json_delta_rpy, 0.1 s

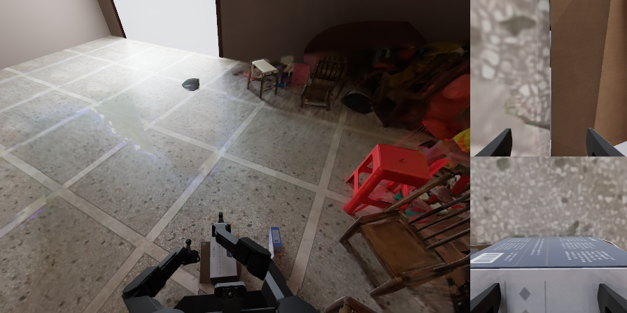R 543 56 172, 31 1 -95, 0 -100 -1, 70. L 409 230 77, 6 -38 -92, 1 -92 38, 52. Camera -48 -16 1464, 70 -3 -71, -5 -100 -1

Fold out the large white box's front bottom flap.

{"left": {"position": {"x": -0.4, "y": -3.9, "z": 3.2}, "rotation": {"roll": -3.2, "pitch": -0.6, "yaw": 0.3}, "grip": 0.92}}
